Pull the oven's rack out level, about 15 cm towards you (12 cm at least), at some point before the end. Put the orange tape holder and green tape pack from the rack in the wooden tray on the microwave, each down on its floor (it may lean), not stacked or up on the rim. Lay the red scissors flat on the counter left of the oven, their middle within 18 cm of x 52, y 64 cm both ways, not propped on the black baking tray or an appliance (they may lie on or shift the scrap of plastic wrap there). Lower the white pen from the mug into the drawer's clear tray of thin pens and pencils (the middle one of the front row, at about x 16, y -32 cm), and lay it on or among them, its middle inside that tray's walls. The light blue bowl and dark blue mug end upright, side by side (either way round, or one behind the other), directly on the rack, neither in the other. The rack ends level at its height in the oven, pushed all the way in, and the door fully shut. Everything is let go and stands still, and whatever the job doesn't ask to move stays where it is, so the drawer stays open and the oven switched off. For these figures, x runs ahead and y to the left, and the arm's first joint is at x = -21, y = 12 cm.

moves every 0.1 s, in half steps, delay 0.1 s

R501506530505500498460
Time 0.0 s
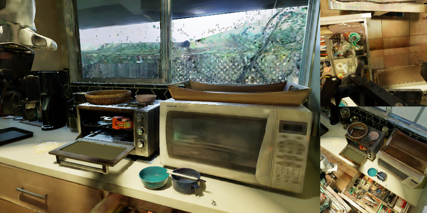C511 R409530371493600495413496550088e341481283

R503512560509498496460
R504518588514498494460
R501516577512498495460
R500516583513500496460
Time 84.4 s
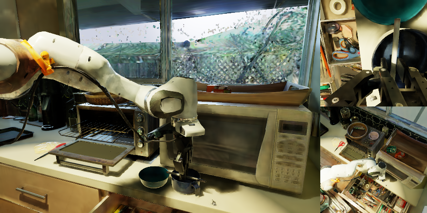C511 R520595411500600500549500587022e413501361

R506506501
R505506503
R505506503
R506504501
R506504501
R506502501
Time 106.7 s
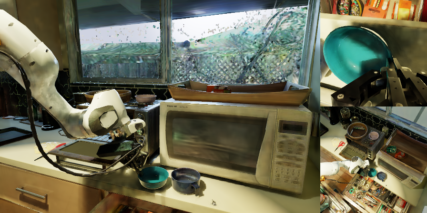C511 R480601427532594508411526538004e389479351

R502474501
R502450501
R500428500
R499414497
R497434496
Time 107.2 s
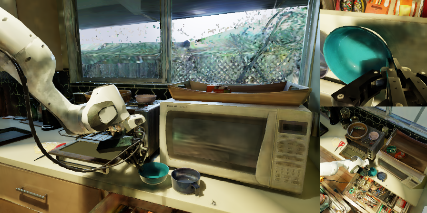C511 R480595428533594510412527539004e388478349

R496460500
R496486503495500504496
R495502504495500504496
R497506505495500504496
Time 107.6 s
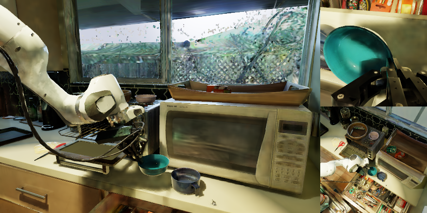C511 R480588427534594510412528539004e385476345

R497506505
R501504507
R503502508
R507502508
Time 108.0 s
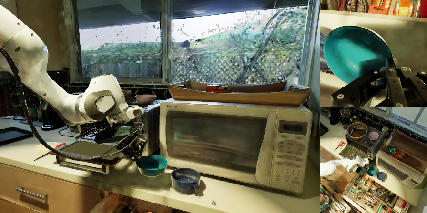C511 R479588427532594508411527538004e385476345

R508502506
R507504504
R504502500
hold
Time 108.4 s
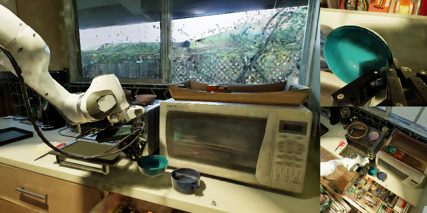C511 R480588428532595508411527538004e385476346

hold
hold
hold
hold
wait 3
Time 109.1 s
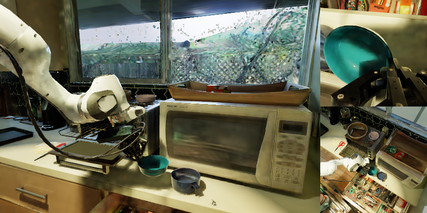C511 R480589427532595508411527538004e385476346

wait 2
R495450502
R490402502
R485358503
R478334504
R454342519500502500496
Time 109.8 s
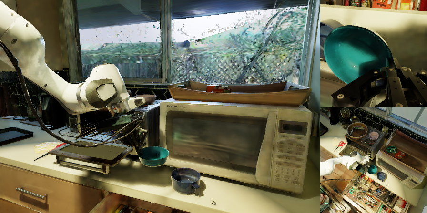C511 R480576428532594508412527538004e383474343

R433360533
R417410547
R414450555
R417480556499508502496
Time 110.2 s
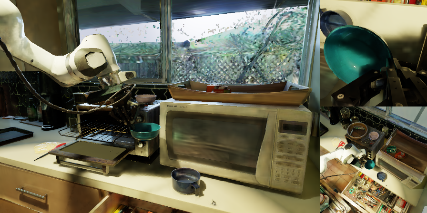C511 R471555433532594509411527536004e376471336

R441496540500508500496
R447502538498510499496
R446502540499510497496
R438502547497508496496
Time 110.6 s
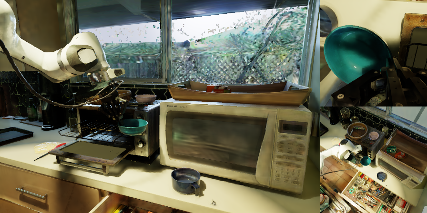C511 R459553441530595509410525537004e374471337

R450502540498508495496
R449502543498508495496
R448504545498508495496
R442504551498508495496
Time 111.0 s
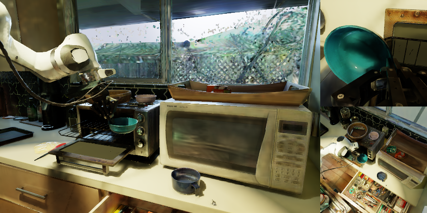C511 R449553447529595509410524538004e373471338

R455504544496508494496
R457506552496508494496
R460510560498508495496
R455512571498508495496
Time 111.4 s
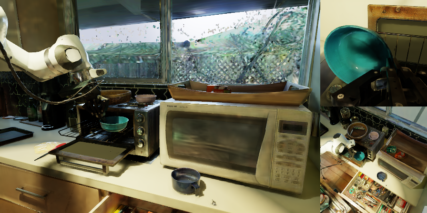C511 R439553454529595509411524538004e372471340

R466512561498508495496
R472518564496508494496
R481522564497508492496
R486526562499508493496
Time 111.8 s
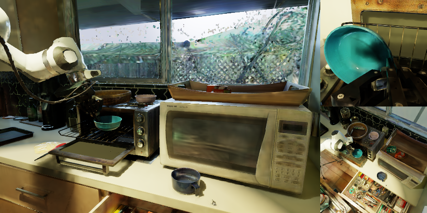C511 R431555462529595509411524538004e372473344

R490526560499508493496
R498520544498508495496
R506522532499508493496
R510524523499508493496
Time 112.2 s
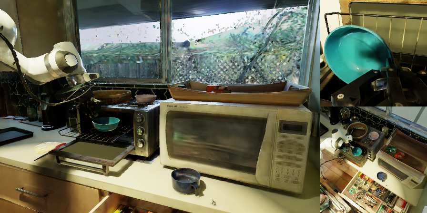C511 R428558469529595508411524538004e374475350

R511526517499506493496
R510526516499506493496
R509526518499506493496
R510524521502506492496
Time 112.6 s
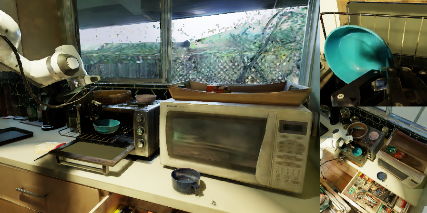C511 R428561470529596507411524539004e374476352

R510524521502506492496
R510522521502504492496
R510516521504504493496
R510512521505504491496
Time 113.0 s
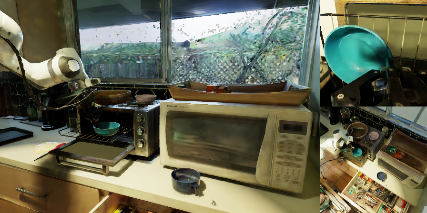C511 R428564470529596505411524539004e375476353

R510508521505504491496
R510506521505504491496
R510506521505504494496
R510506521505504494496
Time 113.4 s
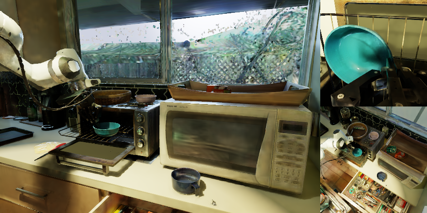C511 R428564470529596505411525539004e375477354

R507508517504504493496
R508506511503504495496
R506504505
R504500500
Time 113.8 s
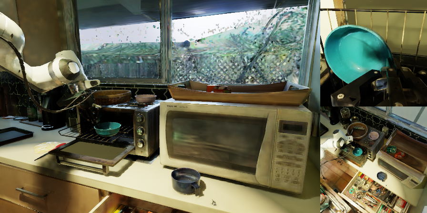C511 R428565472532595507413527541004e375477355

R504498497
hold
hold
hold
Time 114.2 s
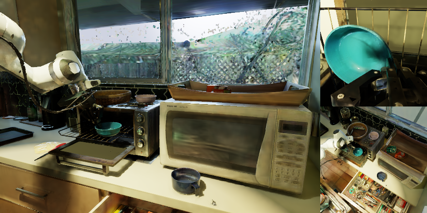C511 R429565473532594507413527541004e375477355

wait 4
R499498497499498502522
R499498497499498502522
R499498497499498502521
R499500497499498502511
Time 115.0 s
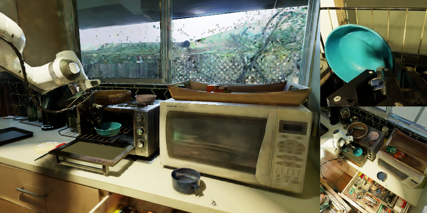C511 R429565473532594507413527541020e375477355

hold
hold
hold
hold
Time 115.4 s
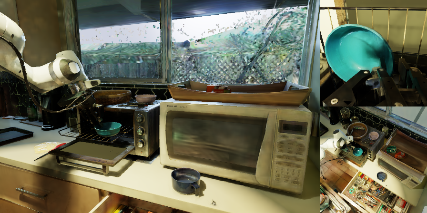C511 R429565473532594507413527541027e375477355

hold
hold
hold
hold
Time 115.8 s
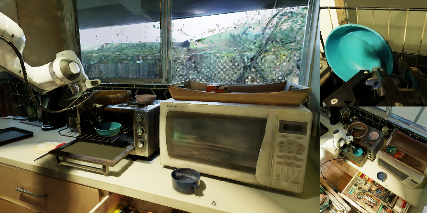C511 R429565473532594507413527540027e375477355

R496464491
R493428483500502500500
R519432467501504503500
R545448451501506503500
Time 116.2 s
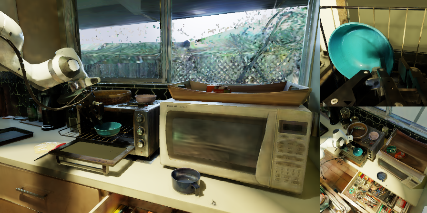C511 R429561472532595508412526541027e375477354

R568476443500508504500
R560498450498508504500
R558508449498506504500
R558510449500506504500
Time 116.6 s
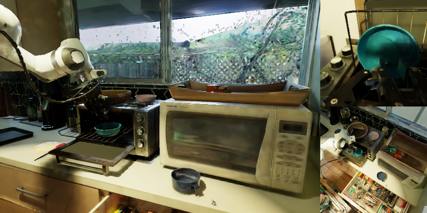C511 R439554466530595508414524544027e375475349

R564506445500506504500
R554504456
R556502457503504504500
R558504458505504503500
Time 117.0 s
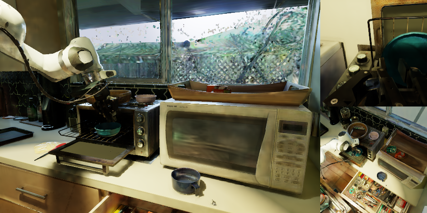C511 R449555458528596506415522547027e377475348

R567504453505504503500
R556506461505504503500
R559504460505504503500
R561504459505504503500
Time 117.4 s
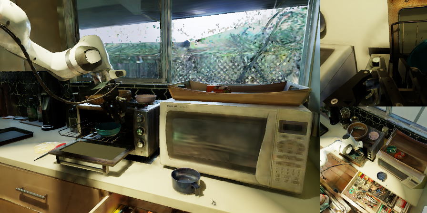C511 R459554452526596507415520549027e379474346

R568504454504506502500
R557504464
R560504466504504502500
R564504468505504503500
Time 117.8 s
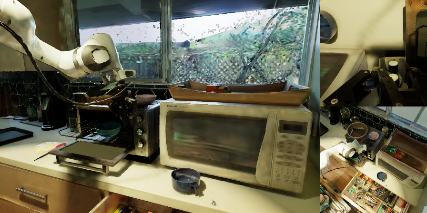C511 R469554445525597507417518552027e381474345

R575502464505506503500
R566502471504504502500
R570508473504504502500
R574516477504506502500
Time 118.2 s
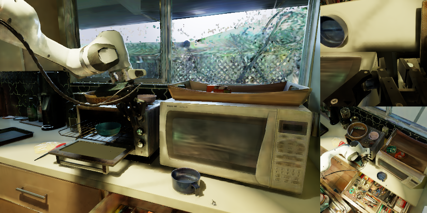C511 R478554437523597508418515555027e382474344

R585522474503506504500
R574522482
R575536485504506502500
R573548488504506502500
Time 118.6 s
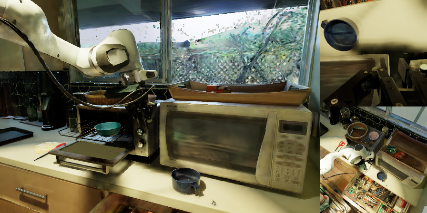C511 R487555431521597509419512557027e386476344

R577560486503508504500
R565552491502506501500
R564562494502506501500
R557572498502506501500
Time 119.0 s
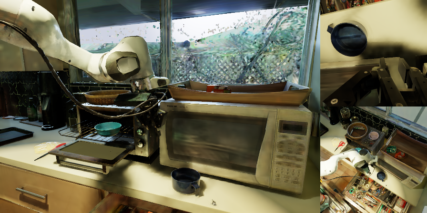C511 R496562426519598509421510560027e390478346

R556582500504506502500
R549572500
R546568503502504501500
R540558505
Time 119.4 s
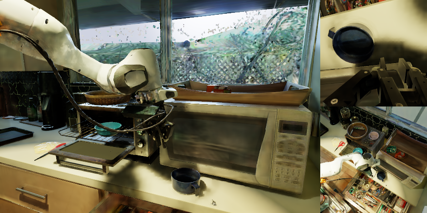C511 R501571424518598510422508562027e395481349

R537552508502504501500
R532546507
R530540507
R528536507
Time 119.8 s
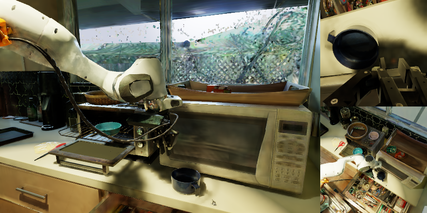C511 R505578423516598510423506564027e398483351

R525532508501502498500
R522530509
R522528509503502499500
R522528509
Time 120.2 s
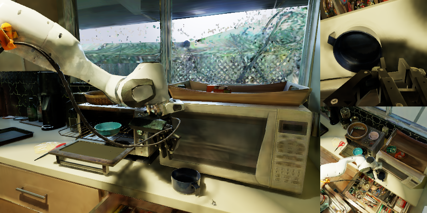C511 R506581422516598510424506564027e400485352

R522524509
R520520510
R517516511
R514514512
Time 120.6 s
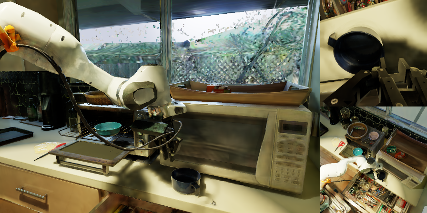C511 R507583422516598511424505565027e401485352

R512512511
R511512510
R507510508
R504506505
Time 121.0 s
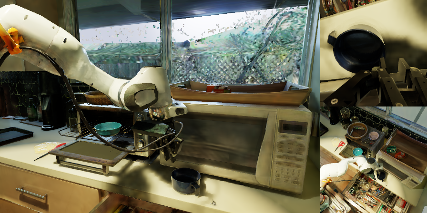C511 R509584423517598511424506565027e401486353

hold
hold
R497496501
R496496500
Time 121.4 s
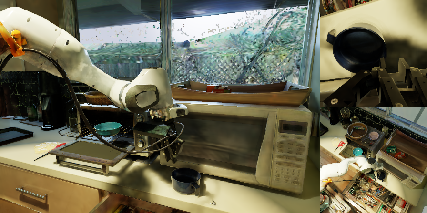C511 R510585424517598511424506565027e402487354

R496498500
R496498498
R496498498
R497498496
R497498496
R496498498
R501522498
R504540497
R506544496
R508552497
R509552500
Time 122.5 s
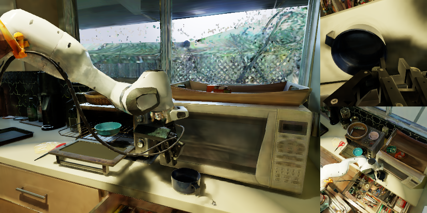C511 R510588423516598511424505565027e403488354

R507548504
R507536504
R505530503
R505526503
